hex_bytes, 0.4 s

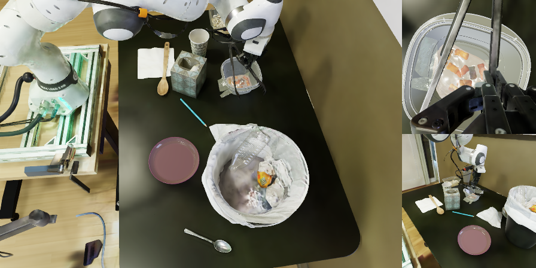R 186 897 771, -6 99 9, 91 2 41, 9. Camera 994, 0 89 45, 100 0 0

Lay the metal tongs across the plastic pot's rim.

81E7E37A2820808818F6B
